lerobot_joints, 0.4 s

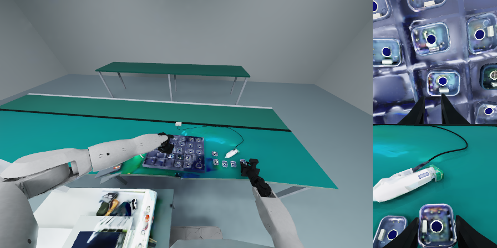R joints 23 -14 -7 106 -15 -18 -1, 496 -358 53, 91 -6 -40, -7 -100 1, 39. L joints 65 49 -96 -94 120 43 -45, 575 193 73, 17 -6 -98, -27 -96 1, 17. Torso joints -239. Base. Camera 158 59 777, 72 0 -70, 0 -100 0
{"right_j1.pos": 23.2, "right_j2.pos": -13.7, "right_j3.pos": -7.1, "right_j4.pos": 105.7, "right_j5.pos": -15.2, "right_j6.pos": -17.6, "right_j7.pos": -0.9, "right_grip.pos": 43, "left_j1.pos": 65.4, "left_j2.pos": 49.1, "left_j3.pos": -95.5, "left_j4.pos": -93.8, "left_j5.pos": 119.7, "left_j6.pos": 43.4, "left_j7.pos": -44.5, "left_grip.pos": 19, "t1.pos": -239.0, "forward.pos": 0.0, "left.pos": 0.0, "turn_left.pos": 0.0}

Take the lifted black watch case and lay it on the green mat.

{"right_j1.pos": 23.0, "right_j2.pos": -12.8, "right_j3.pos": -7.1, "right_j4.pos": 102.3, "right_j5.pos": -15.1, "right_j6.pos": -14.5, "right_j7.pos": -1.3, "right_grip.pos": 36, "left_j1.pos": 64.8, "left_j2.pos": 48.7, "left_j3.pos": -95.6, "left_j4.pos": -92.6, "left_j5.pos": 118.7, "left_j6.pos": 42.9, "left_j7.pos": -43.5, "left_grip.pos": 20, "t1.pos": -239.0, "forward.pos": 0.0, "left.pos": 0.0, "turn_left.pos": 0.0}
